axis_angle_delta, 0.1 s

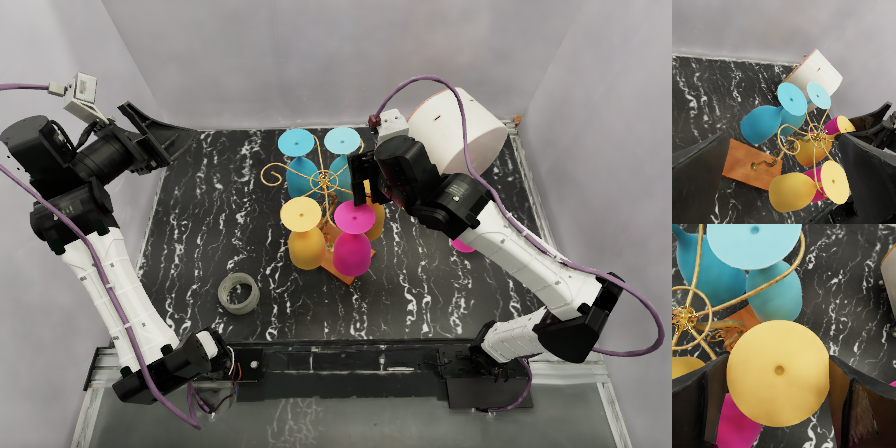R 291 -50 335, 81 34 -48, 36 -93 -5, 75. L 278 286 478, 85 -52 -11, -37 -73 58, 88. Camera -185 8 959, 51 2 -86, -1 -100 -3

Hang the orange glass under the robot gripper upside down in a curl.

right position: 0.0 -0.2 -0.3; rotation: 0.99 -0.11 0.03 1.1; gripper: 8.8
left position: 0.0 0.0 0.0
